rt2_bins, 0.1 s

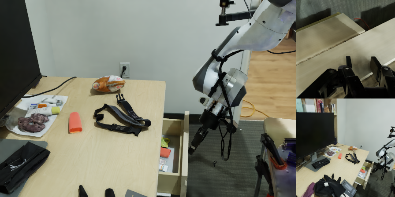R 351 -382 -158, 40 38 -83, 12 88 46, 36. Camera 315 563 631, 18 -84 -51, -98 -21 0

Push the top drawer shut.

0 137 130 127 130 121 121 151
